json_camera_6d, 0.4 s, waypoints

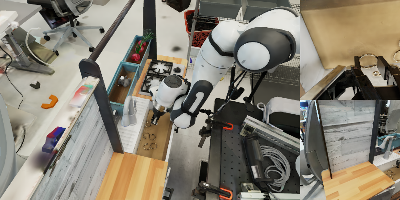R 23 106 1053, -19 52 83, -33 76 -56, 34. Camera 945, 0 -64 -77
{"arm": {"position": [0.023, 0.106, 1.053], "rotation": [0.925, 0.378, -0.022, -0.325, 0.763, -0.559], "gripper": 0.034}}

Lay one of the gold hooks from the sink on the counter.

{"arm": {"position": [0.036, 0.097, 1.031], "rotation": [0.927, 0.373, -0.037, -0.328, 0.757, -0.565], "gripper": 0.000}}
